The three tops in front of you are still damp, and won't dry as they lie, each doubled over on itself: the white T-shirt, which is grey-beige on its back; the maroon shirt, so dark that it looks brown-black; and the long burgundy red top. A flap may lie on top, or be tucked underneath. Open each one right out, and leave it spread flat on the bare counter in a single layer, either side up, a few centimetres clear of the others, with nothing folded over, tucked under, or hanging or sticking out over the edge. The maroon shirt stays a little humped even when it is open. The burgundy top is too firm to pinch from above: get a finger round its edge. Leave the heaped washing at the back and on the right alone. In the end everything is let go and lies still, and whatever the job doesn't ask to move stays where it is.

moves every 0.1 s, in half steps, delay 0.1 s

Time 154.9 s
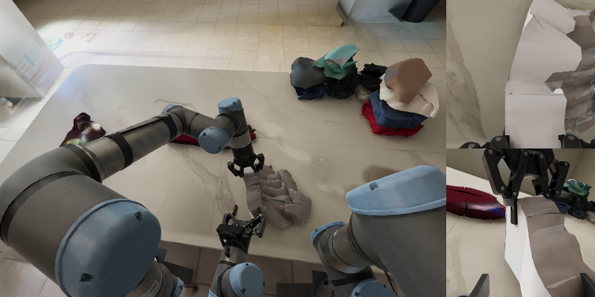C557 R516690311529526592592465481087 L519687334524589462597481517042

R492496501496488504500
R494498501496490504500
R496498500498494502500
hold
hold
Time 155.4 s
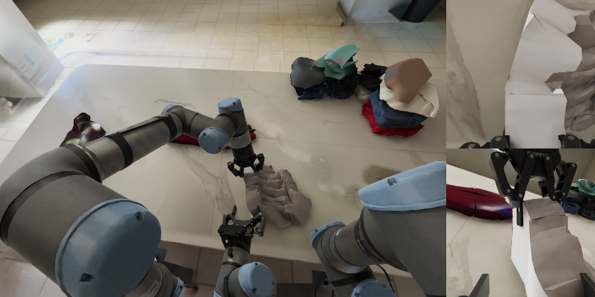C557 R515690311524528593593467486087 L519687334524589462597481517042

hold
R493492493497488506500
R489484485493476511500
R489484485493476511500
R491488487495480509500
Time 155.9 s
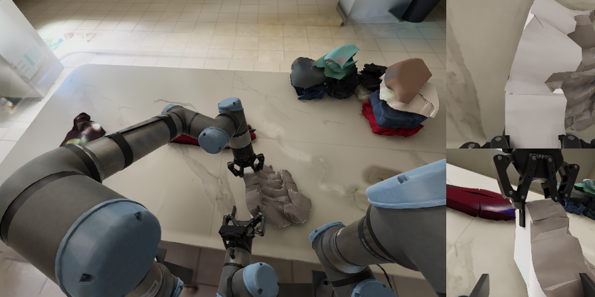C557 R514689310518530594595469492087 L519687334524589462597481517042

R493492493496488504500
R496496496498494502500
hold
hold
hold
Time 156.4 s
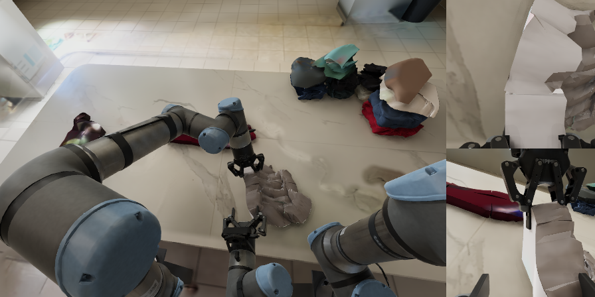C557 R513688309512532594596471498087 L519687334524589462597481517042

hold
R495492492496488504500
R491484485495478509500
R488482483493476509500
R491486487495480507500
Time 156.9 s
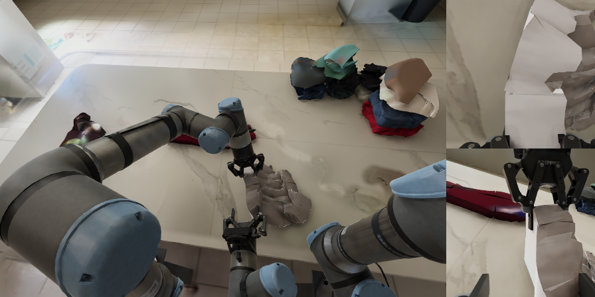C557 R512687308506534594596473503087 L519687334524589462597481517042

R493490493496486504500
R498496496498492502500
hold
hold
hold
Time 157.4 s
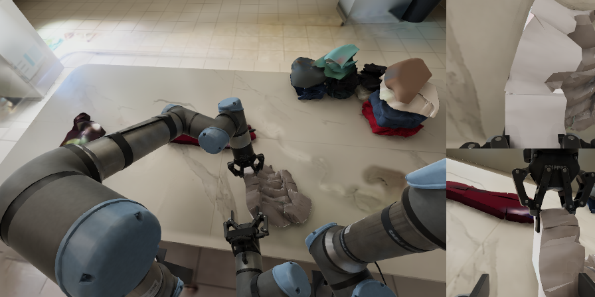C557 R511685307500535594596475510087 L519687334524589462597481517042

R498490496
R497482494
R497482494
R498486496
R498492496
